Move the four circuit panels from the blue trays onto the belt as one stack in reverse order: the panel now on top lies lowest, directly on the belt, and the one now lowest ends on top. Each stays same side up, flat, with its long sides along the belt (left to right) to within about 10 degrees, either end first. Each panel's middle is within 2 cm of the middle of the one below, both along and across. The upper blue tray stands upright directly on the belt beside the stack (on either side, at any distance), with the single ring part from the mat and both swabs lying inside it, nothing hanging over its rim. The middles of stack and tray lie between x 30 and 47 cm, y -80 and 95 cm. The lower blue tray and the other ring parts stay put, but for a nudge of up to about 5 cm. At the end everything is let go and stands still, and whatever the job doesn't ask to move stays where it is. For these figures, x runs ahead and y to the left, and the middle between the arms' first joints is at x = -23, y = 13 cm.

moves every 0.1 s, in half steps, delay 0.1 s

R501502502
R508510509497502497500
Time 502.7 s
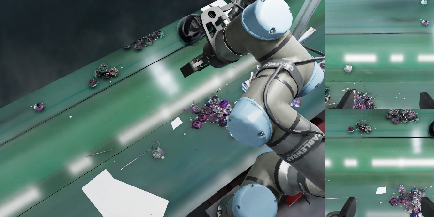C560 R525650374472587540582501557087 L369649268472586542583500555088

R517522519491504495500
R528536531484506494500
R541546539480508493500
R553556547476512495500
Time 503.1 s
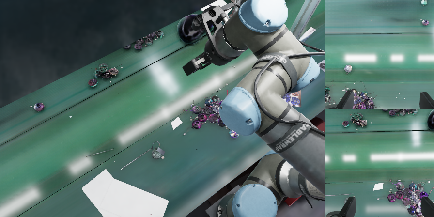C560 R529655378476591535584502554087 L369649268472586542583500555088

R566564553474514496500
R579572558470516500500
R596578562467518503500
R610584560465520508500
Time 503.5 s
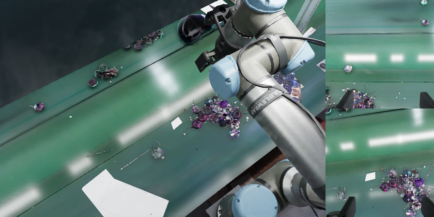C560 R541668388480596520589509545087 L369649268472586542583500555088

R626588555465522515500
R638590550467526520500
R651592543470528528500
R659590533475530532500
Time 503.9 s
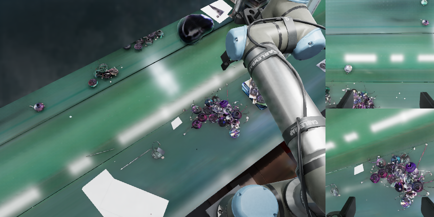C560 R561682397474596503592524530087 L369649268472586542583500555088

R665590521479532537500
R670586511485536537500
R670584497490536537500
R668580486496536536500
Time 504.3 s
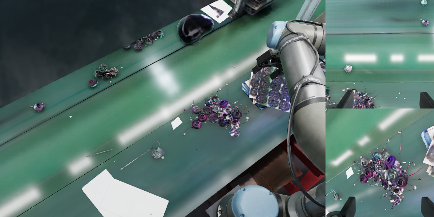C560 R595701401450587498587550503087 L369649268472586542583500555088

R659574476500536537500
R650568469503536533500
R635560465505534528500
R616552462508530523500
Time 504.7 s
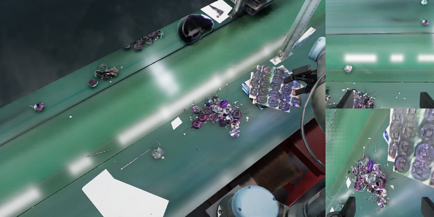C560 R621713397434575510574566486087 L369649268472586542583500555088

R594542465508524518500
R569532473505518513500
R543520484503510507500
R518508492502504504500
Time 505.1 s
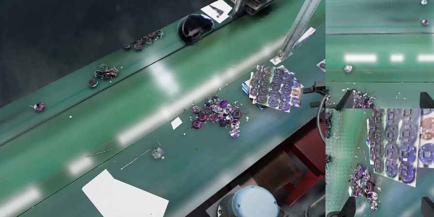C560 R640722391428565525561576478087 L369649268472586542583500555088

R504500500
hold
hold
hold
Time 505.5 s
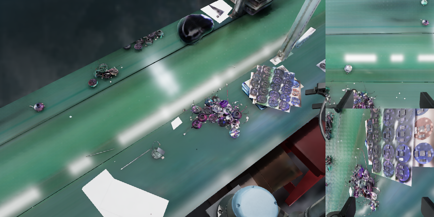C560 R642722390428564526560577477087 L369649268472586542583500555088

R501500502505502511460
R501498502509502522460
R500498500512500529460
R500498500511500530460
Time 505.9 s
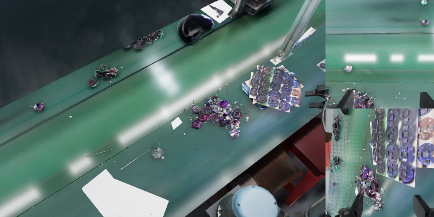C560 R641722390423557528553582480062 L369649268472586542583500555088

R500498500511500530473
R501498502511502530482
R501500502508500518500
R500500500503500507500
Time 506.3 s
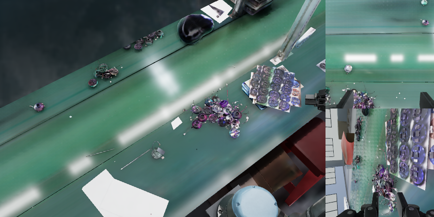C560 R641721390414539532536592486028 L369649268472586542583500555088

hold
hold
hold
R501528502
R497588508
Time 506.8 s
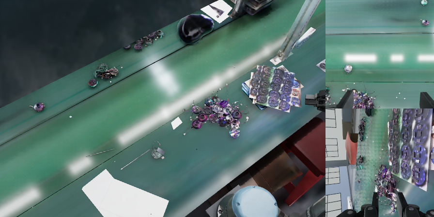C560 R641722390413537532535593486028 L369649268472586542583500555088

R491642510
R486630508
R491570504
R496518502
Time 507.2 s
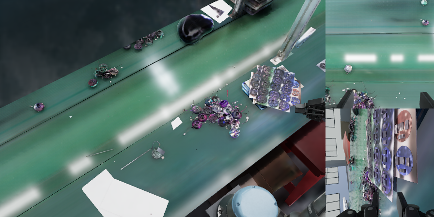C560 R640742392413538532535593487028 L369649268472586542583500555088

hold
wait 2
R491504504
R483504507
R477504508
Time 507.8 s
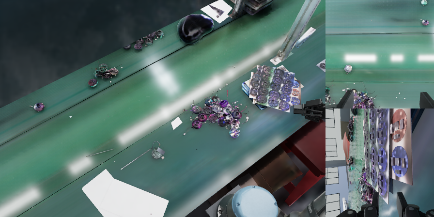C560 R639744392413537532535593486028 L369649268472586542583500555088

R477500508
R478498509
R478498509
R487498505500500500472
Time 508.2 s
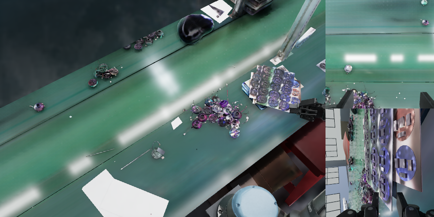C560 R635744394413537532535593486028 L369649268472586542583500555088

R494498502500500500472
R500498500502500499474
R501498502502500499489
R501498502502500499490
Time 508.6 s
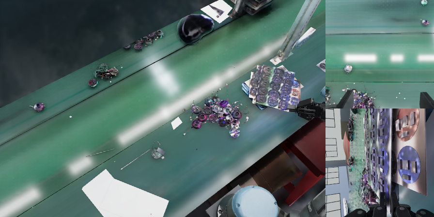C560 R634744394413537532535593486009 L369649268472586542583500555088

R500498500500500500491
R500498500500500500490
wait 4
R502496499
R506490498502500504491
R504480498
R500474500502500506491
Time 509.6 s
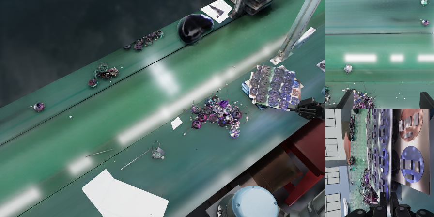C560 R634742394413536532534593487009 L369649268472586542583500555088

R496472502502500506491
R494470502502500506492
R494470502502500506492
R493470503
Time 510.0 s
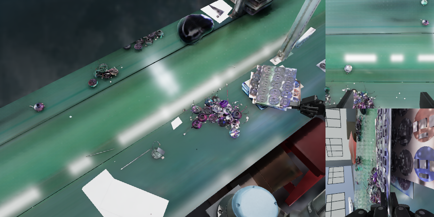C560 R633737394411533533531594488007 L369649268472586542583500555088

R494468502
R496468502
R500474500
R501486502
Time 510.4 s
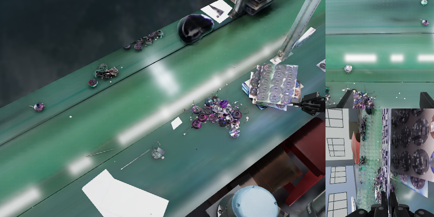C560 R633732394411532533529595489006 L369649268472586542583500555088

R500494500
hold
hold
hold
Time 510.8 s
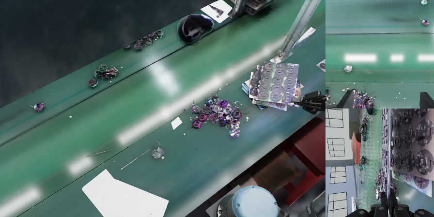C560 R633730395411532533530595489006 L369649268472586542583500555088

hold
R496500502
R487494505499500498494
R472486510498498494494
R458478513495496489494
R444472517496494484494
R433466517496494480494
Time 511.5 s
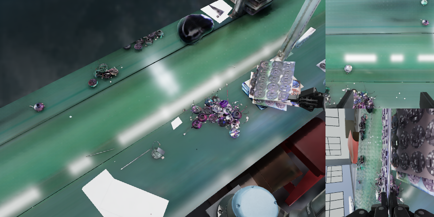C560 R628728396412535531533594488006 L369649268472586542583500555088

R423460519497496477494
R416454518497498477494
R410448514499500477494
R406444509501502478494
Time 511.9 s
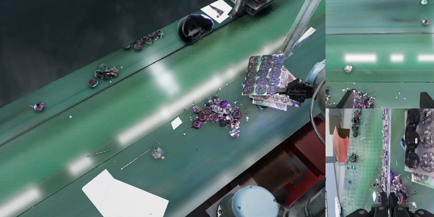C560 R613720400417549528547587487006 L369649268472586542583500555088

R403442506504506479494
R402440500505508481494
R404438493508508483494
R408438487510508487494
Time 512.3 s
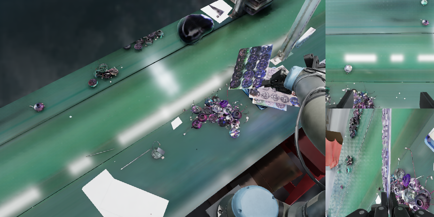C560 R595709401426558532558581487006 L369649268472586542583500555088

R412440483511510491494
R420444480513510495494
R429448476514510496494
R440456476511508500494
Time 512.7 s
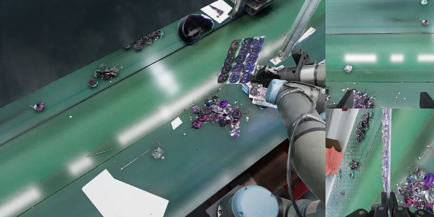C560 R579698398431560541561578489006 L369649268472586542583500555088

R450464475509506501494
R464474481507504501494
R477484488505504502494
R491494495
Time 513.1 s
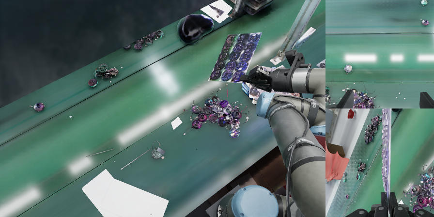C560 R571691394432557547561579492006 L369649268472586542583500555088

hold
hold
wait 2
R497504503
R489516515497500497494
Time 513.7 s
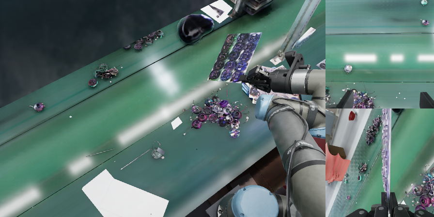C560 R570691393433556548560580491006 L369649268472586542583500555088

R478534531493502494494
R464552548488504492494
R451562560487508490494
R436574568486510488494
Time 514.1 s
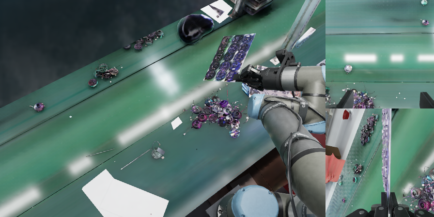C560 R565697399435561546563577487006 L369649268472586542583500555088

R421578575489514489494
R405584577490518491494
R390582575493522494494
R377580569494522496494
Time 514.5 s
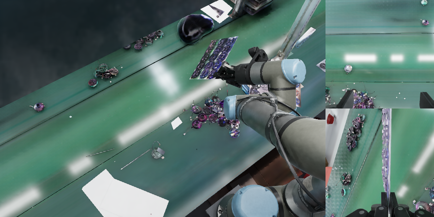C560 R550711413444568548565572476006 L369649268472586542583500555088

R366576559498524501494
R360568548500526506494
R357558532505528511494
R360550518504526516494
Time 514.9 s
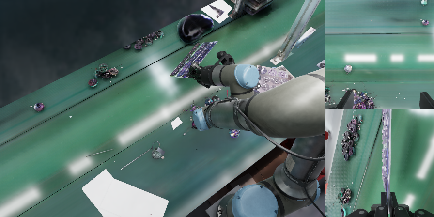C560 R525725423451567556560572465006 L369649268472586542583500555088

R366542502504524520494
R377534491503522523494
R390526481504520524494
R408520478503518523494
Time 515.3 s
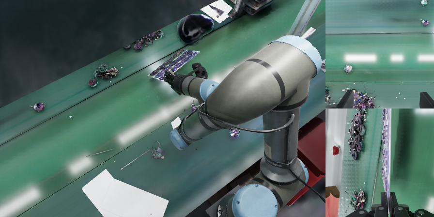C560 R501732424452559565544580459006 L369649268472586542583500555088

R427518477502514521494
R448512481502510514494
R469508487502506510494
R487504495
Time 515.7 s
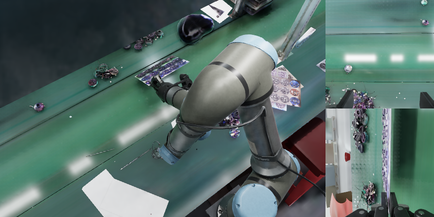C560 R488734420451552570531585458006 L369649268472586542583500555088

R497502499
hold
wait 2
R500512500
R500522500
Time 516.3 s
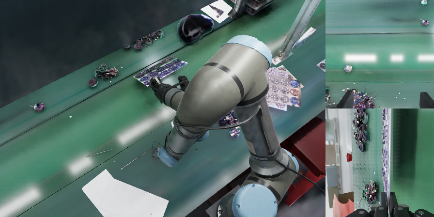C560 R487735419451551570529586458006 L369649268472586542583500555088

R500528500
R500526500
R501528497494500496522
R503530497488500492522
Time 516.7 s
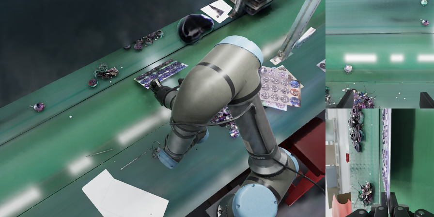C560 R488739419451552570530585457006 L369649268472586542583500555088

R502530495485500489522
R503526497485500491511
R503526497488500492500
R503526497491500493500
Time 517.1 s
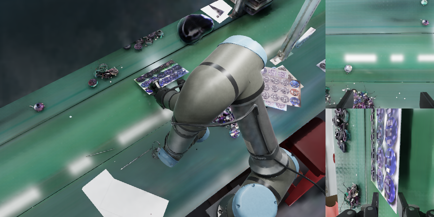C560 R488745418455561565535579450028 L369649268472586542583500555088

R502526495491500495500
R504526494491500495500
R502518495494500496500
R505510491
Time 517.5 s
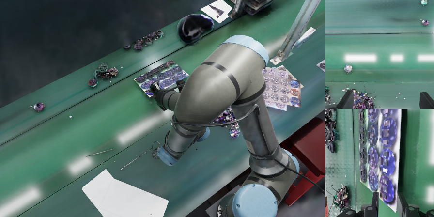C560 R489750417457566561538575446028 L369649268472586542583500555088

R508504488
R511502485
R510498487
R508496488
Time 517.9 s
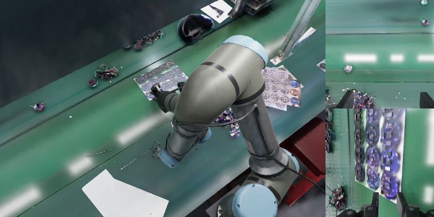C560 R490751415458567561538574445028 L369649268472586542583500555088

R506494489
R506494489
R505494491
R507484491
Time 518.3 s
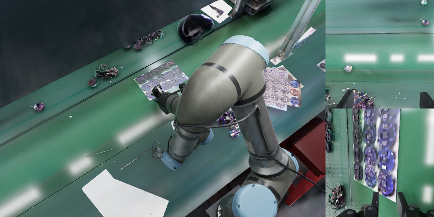C560 R492750413458567561538574445028 L369649268472586542583500555088

R507476491
R507470491
R504482494
R501492497
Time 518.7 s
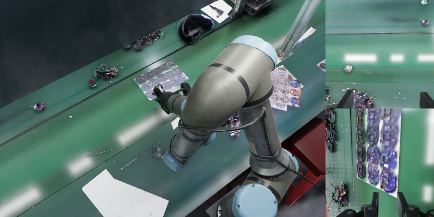C560 R493746411457567561538574445028 L369649268472586542583500555088

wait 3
R506496504
R526492511500498494500
R555482522500496485500
R585474531501494478500
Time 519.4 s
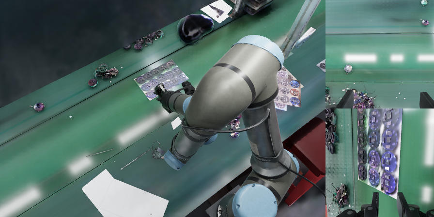C560 R496745412459568561540573445028 L369649268472586542583500555088

R610466534504492472500
R632462531502490469500
R649456519499488468500
R660454508496486469500
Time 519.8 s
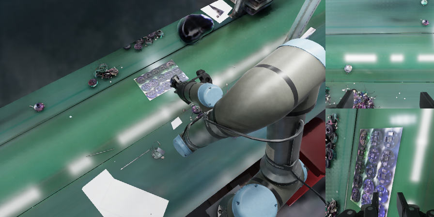C560 R517739418469574559556565448028 L369649268472586542583500555088

R662454492496484469500
R656456479495484472500
R644458470494486476500
R627464461494486481500
